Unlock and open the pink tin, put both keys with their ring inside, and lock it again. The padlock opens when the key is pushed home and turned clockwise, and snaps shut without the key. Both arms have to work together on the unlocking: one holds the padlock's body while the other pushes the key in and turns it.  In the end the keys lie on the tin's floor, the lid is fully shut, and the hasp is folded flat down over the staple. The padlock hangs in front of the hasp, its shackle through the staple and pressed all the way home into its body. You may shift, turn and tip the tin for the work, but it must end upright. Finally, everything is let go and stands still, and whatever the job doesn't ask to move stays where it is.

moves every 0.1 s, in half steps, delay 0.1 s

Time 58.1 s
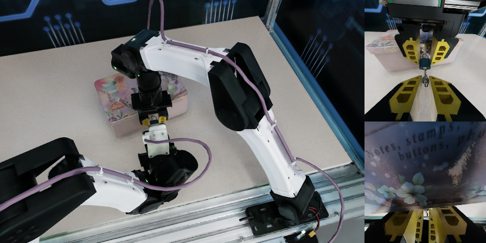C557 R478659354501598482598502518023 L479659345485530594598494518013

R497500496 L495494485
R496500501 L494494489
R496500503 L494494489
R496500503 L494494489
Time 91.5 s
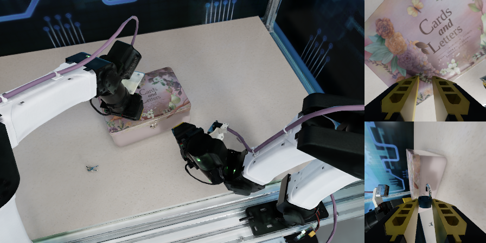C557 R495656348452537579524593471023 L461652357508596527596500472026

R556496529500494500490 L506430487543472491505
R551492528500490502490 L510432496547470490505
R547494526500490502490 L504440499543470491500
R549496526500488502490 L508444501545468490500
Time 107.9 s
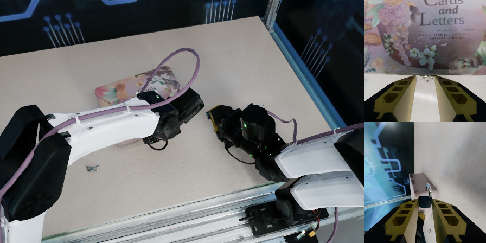C557 R518655360450537578523593471023 L476661351476584548592503540033

L510490510
L510490510
L510490509
L510492510519500503500
L508492511534500508500
L506494509545500515500
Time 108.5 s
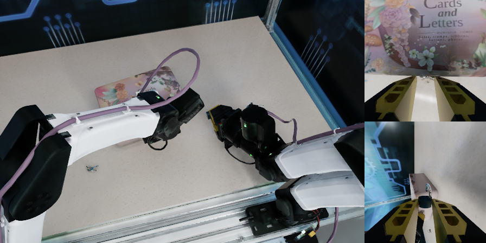C557 R518655360450537578523593471023 L476660352474582551591504540032

L507496507549500516500
L508490511553498515500
L507486517557498515500
L507486517559498514500
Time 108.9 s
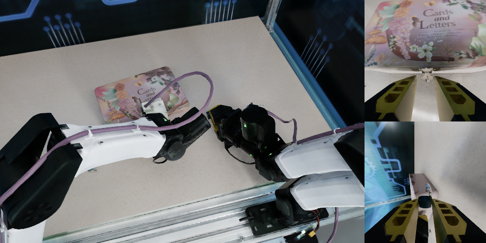C557 R518655360450537578523593471023 L476661351468567567592506538032

L507488517559498514500
L507492515560498516500
L508498513560498518500
L508506511543498513500
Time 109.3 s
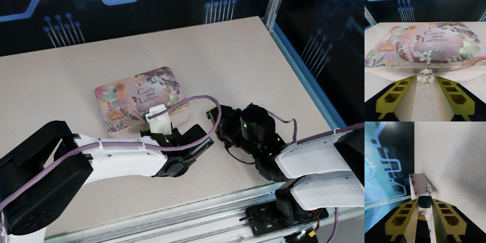C557 R518655360450537578523593471023 L476658352464540584592502539032

L508514509526498508500
L505512507515498504500
L505516503509498503500
L502524500
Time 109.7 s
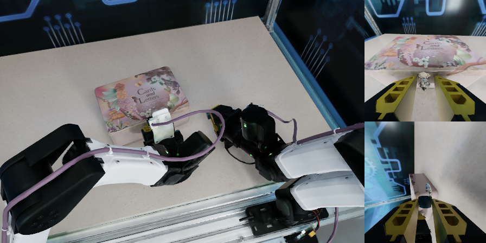C557 R518655360450537578523593471023 L477656353462530588592500539032

L502530498
L502530498
L502520498
L502510498
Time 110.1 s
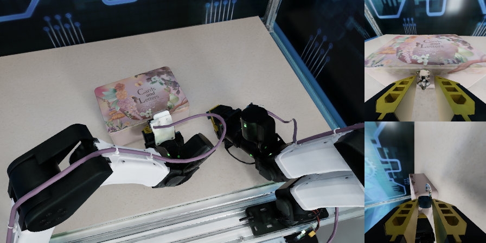C557 R518655360450537578523593471023 L477659353461528588592502540032

hold
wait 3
L496502499
L493500497
L493500497498500500495
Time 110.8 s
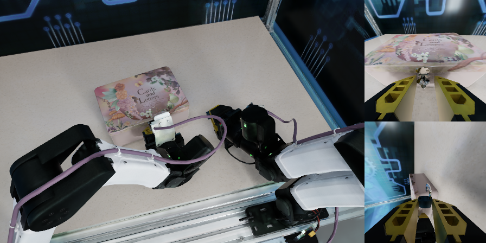C557 R518655360450537578523593471023 L477660353461528588592502540032

L496498499500500498495
L498496500500500498494
L500496500500500498494
L500494502500500498494
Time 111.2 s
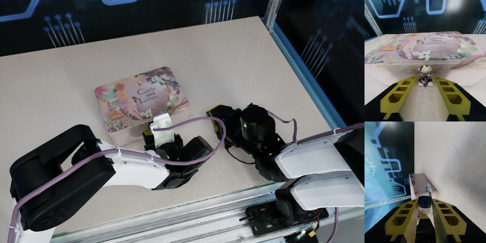C557 R518655360450537578523593471023 L476660353461528588592503540025

L500494502500500498494
L500494502500500498495
L500494502500500498495
L500494502500500498507
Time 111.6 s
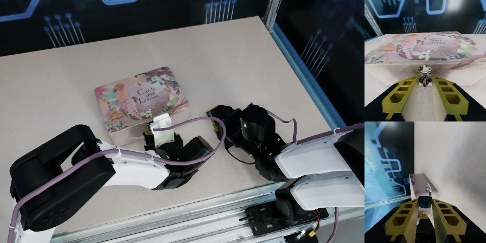C557 R518655360450537578523593471023 L476660353461528588592503540023

L500494502
L500494502
L500494502
L500494500
L502494500
L502494500
L502494502
L502494502
L502494502
L502494502
L502494502
L502494502
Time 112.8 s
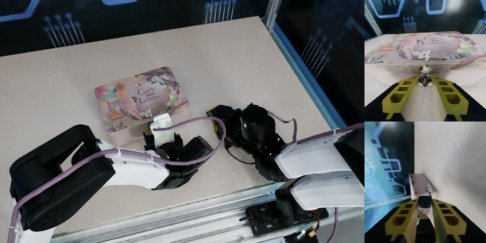C557 R518655360450537578523593471023 L476660353461529588592503540023

L502496500
L502496502
L502496502
L500496502
L500496500
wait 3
L499466504493498497500
L499434506486498492500
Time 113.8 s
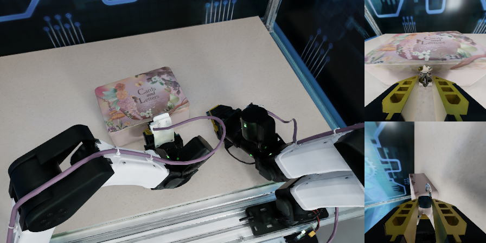C557 R518655360450537578523593471023 L476660353462530588592503539023

L498406511480500489500
L491400516476500490500
L481414521474498488500
L480428526470498489500
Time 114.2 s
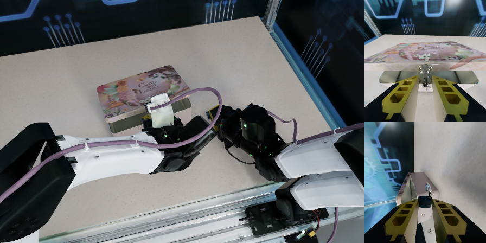C557 R518655360450537578523593471023 L477644355464538585592502538023

L477436530470498489500
L475436535468498489500
L473436543470500489500
L470438548468500489500
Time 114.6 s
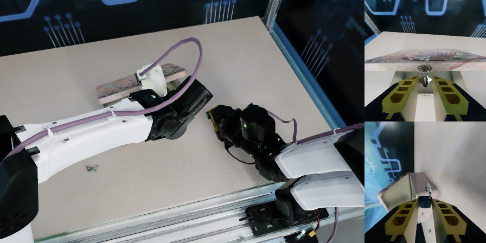C557 R518655360450537578523593471023 L474631361466551579592501540023

L471450554468502491500
L474462559466504494500
L482498552467506499500
L491528540470506505500
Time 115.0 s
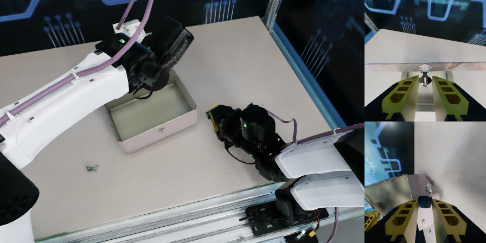C557 R518655360450537578523593471023 L469614371471562573591494541024

L494540527475506506500
L500536524479506506500
L501530528484504503500
L501526530488502502500
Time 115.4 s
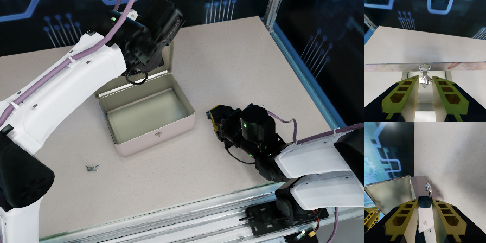C557 R518655360450537578523593471023 L467614374472570566592499540023

L499524533490502504500
L499522533492502503500
L501524530492500503500
L502526526494500503500
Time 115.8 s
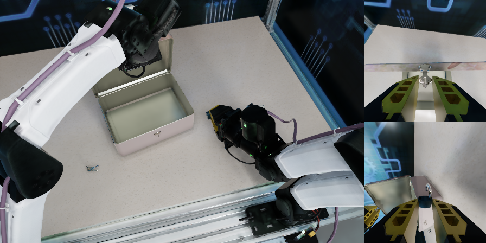C557 R518655360450537578523593471023 L466613376473573563592499540023

L504528524
L506532521
L506530521
L506530523
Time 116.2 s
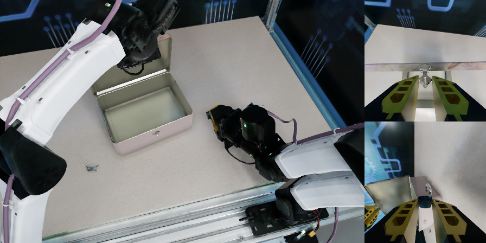C557 R518655360450537578523593471023 L466613376473573563592500540023

L506526521
L507518517
L506518513
L506518509
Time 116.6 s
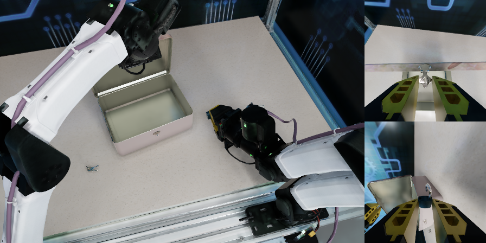C557 R518655360450537578523593471023 L466614378472573563592501540023

L505516505
L504516501
L502516500
L502516498
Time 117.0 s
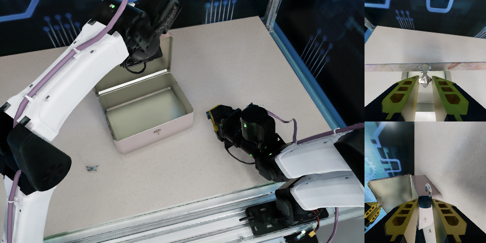C557 R518655360450537578523593471023 L466614379472572564592500540023

L501516496
L501516496
L501516496
L501512496494502501505
L502510498
L500508498494500501514
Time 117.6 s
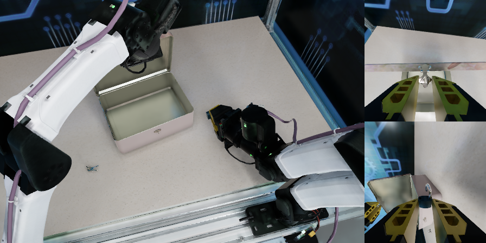C557 R518655360450537578523593471023 L466614379472572564592500540023

L500506500494500501513
L505480479496500501509
L508434454
L500418431504512497500
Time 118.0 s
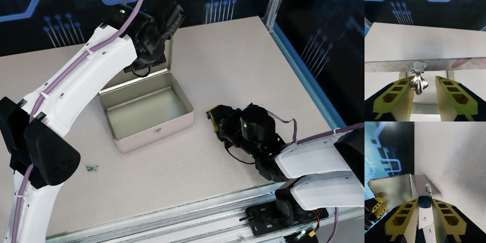C557 R518655360450537578523593471023 L467620380471575560592504539036

L492436416502522498500
L479470402496536499500
L481458414502546489500
L496434450515538483500
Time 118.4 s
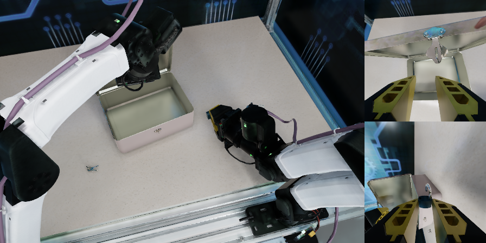C557 R518655360450537578523593471023 L463625365474581552595513527036

L503436459517542481500
L501454457513546484500
L497462460510536488500
L493458457510540486500
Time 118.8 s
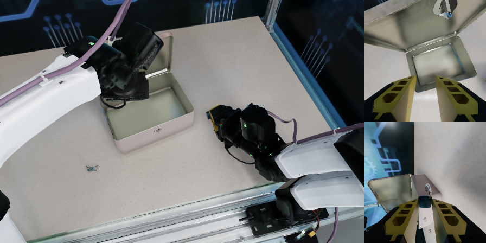C557 R518655360450537578523593471023 L461628356487584553599510508036

L494460454511544484500
L493458457510536486500
L492458455510540486500
L496464452509546484500
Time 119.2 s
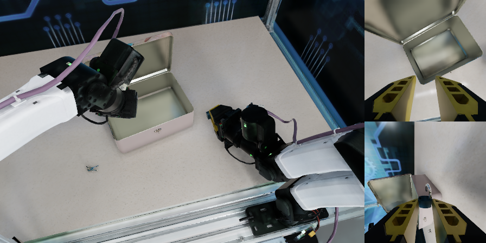C557 R518655360450537578523593471023 L459631350499586551599507491036

L495468456510538488500
L492470455510542486500
L496474454510548486500
L481492446506554489500
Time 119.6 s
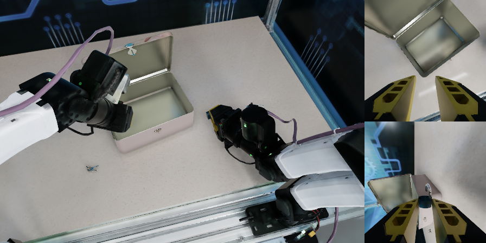C557 R518655360450537578523593471023 L456635342508589545597504475036

L475496449505558491500
L473502462507562493500
L472510468509564494500
L489492482513552494500
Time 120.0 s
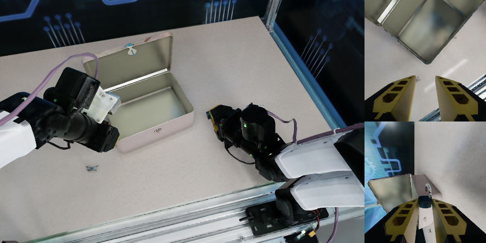C557 R518655360450537578523593471023 L447645334518592534588501452036

L489492484513552494500
L485496486515556493500
L486492488513544494500
L481500483511548496500
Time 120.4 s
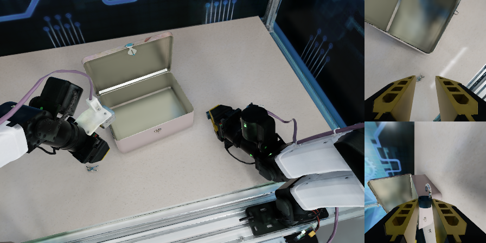C557 R518655360450537578523593471023 L442651331523594527578499437036

L481506483511554496500
L485504484511544496500
L483510485508546497500
L490510488508546497500
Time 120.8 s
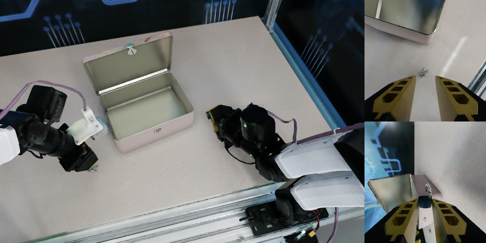C557 R518655360450537578523593471023 L437655328527594521565499424036

L483516485506544497500
L491506485506534497500
L498500488508532497500
L501496492508528497500
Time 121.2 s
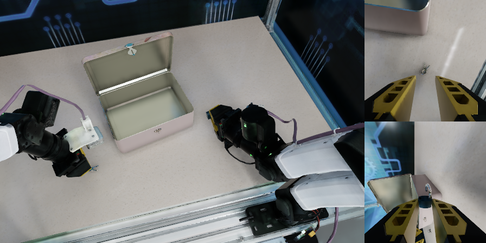C557 R518655360450537578523593471023 L432661326529595515551498414036

L496500490506526497500
L496500490506522497500
L498496490505520495500
L501494492505518495500
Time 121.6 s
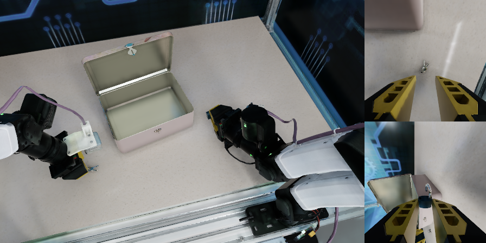C557 R518655360450537578523593471023 L430663325529595512544498410036

L501494494505518495500
L501496492505518495500
L503492491505514495500
L507488495505510495500
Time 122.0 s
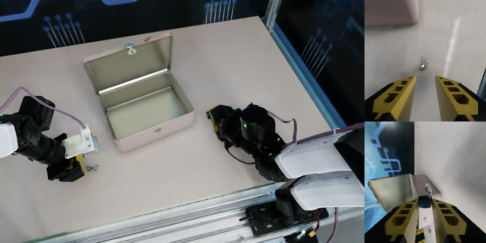C557 R518655360450537578523593471023 L429665324529595509538497408036

L510482498505508493500
L512482498505506493500
L512480498505506493500
L510480498507504493500
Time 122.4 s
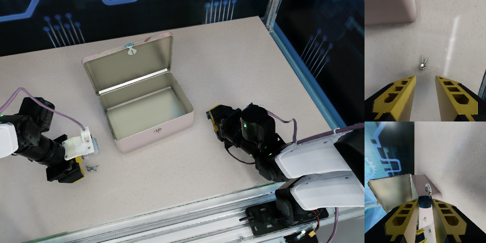C557 R518655360450537578523593471023 L429666324529595508536497407036

L510480500507504495500
L506482501506502497500
L504484501
L502490500
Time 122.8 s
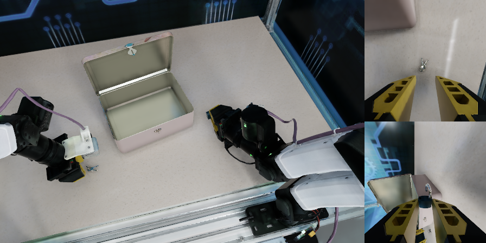C557 R518655360450537578523593471023 L429664324532594511535499406036

L502494498
L502496498
hold
hold
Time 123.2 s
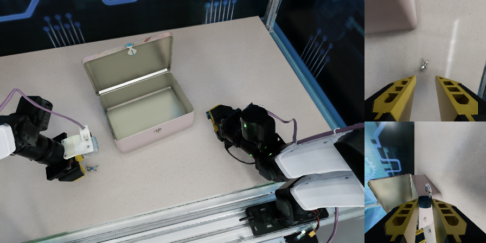C557 R518655360450537578523593471023 L430664325532594511535499406036

hold
hold
hold
hold
L498498502
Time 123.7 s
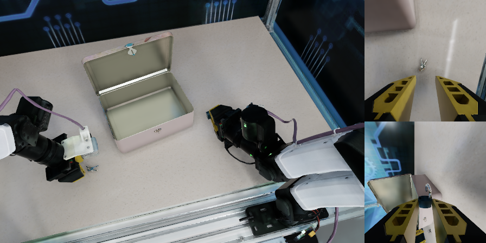C557 R518655360450537578523593471023 L430664324532594510535498406036

L499498504
L499498504
L502514510502500500493
L504526513502500500493
L505536517
L505538515
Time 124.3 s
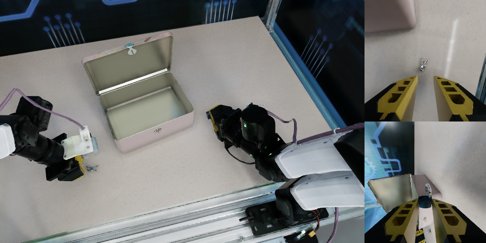C557 R518655360450537578523593471023 L430664324532594511535499406030

L508544511
L509542507
L509546503
L506544499
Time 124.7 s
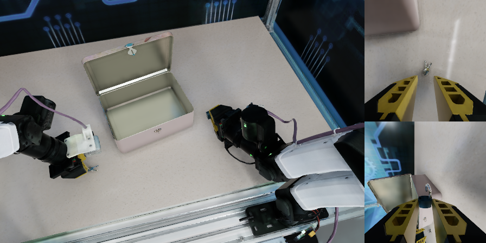C557 R518655360450537578523593471023 L430666327532594512534501406030

L506546497
L508544497
L509548494
L507542495
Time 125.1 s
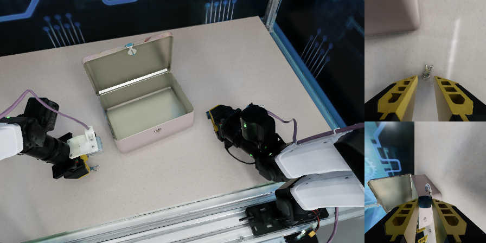C557 R518655360450537578523593471023 L431669327532594512534501406030

L503536495
L501532494
L501530494
L501530492494498501500
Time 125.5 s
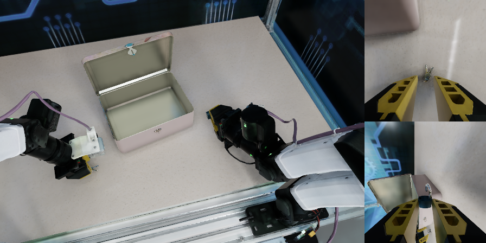C557 R518655360450537578523593471023 L432670328532594513534501406030

L500530490494498501500
L501526492
L501514496
L500506502
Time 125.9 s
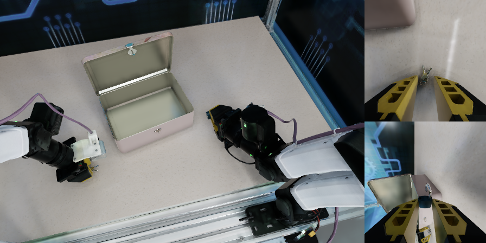C557 R518655360450537578523593471023 L432673326532594510534498406030

hold
hold
L497502496
L497502496
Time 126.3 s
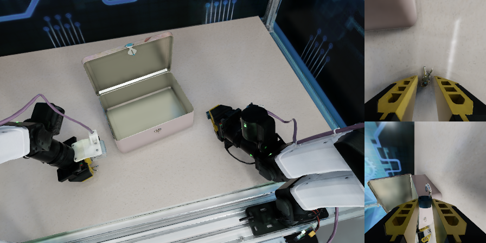C557 R518655360450537578523593471023 L432673327532594511535499406030

hold
L498500498498500500495
L498500498498500500495
L498500498498500500490
L498500500500500502490
L498500498500500502490
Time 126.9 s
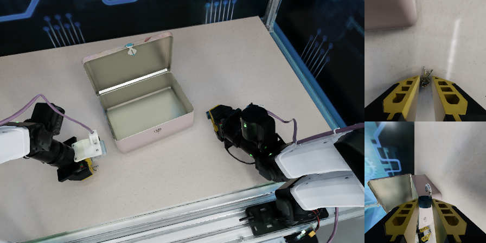C557 R518655360450537578523593471023 L432673327532594511535499406020

L498500498500500500492
L500500498498500500493
L500500498498500500493
L500500498498500500495
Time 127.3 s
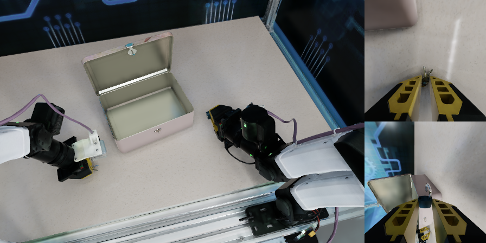C557 R518655360450537578523593471023 L432673327532594511535500406014

L500500498498500500505
hold
hold
hold
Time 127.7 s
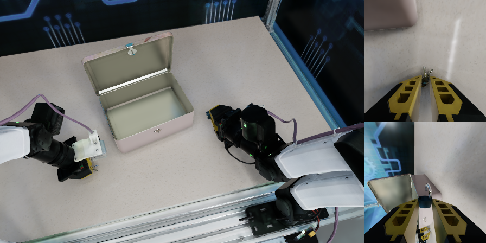C557 R518655360450537578523593471023 L432673327532594511535500406014

hold
L500472498
L500444498
L505420503502496500500
L512402510508494497500
L528402511511478494500
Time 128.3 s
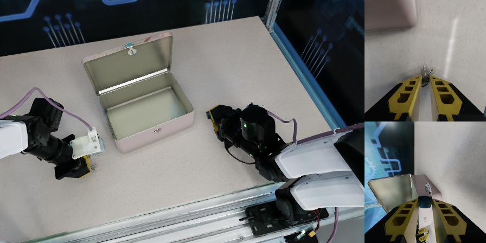C557 R518655360450537578523593471023 L432669327531595508535497406014

L542410511512466490500
L553420511512454488500
L554422519514448487500
L553420527516442485500
